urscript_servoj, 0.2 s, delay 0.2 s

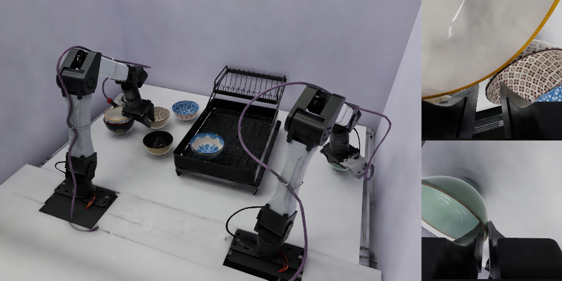R joints -20 110 75 -39 7 109, 408 -435 58, 23 -21 -95, -74 59 -31, 6. L joints 2 107 73 -42 0 -89, 396 285 55, 26 1 -97, 97 1 26, 30. Camera -584 -359 820, 75 29 -60, 36 -93 0
servoj([-0.3435, 1.9114, 1.3148, -0.6849, 0.1203, 1.8990]) # right
rq_move(238) # right
servoj([0.0378, 1.8632, 1.2704, -0.7274, 0.0004, -1.5528]) # left
rq_move(167) # left

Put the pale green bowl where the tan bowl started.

rq_move(255) # right
servoj([0.0365, 1.8677, 1.2629, -0.7140, 0.0024, -1.5549]) # left
rq_move(166) # left
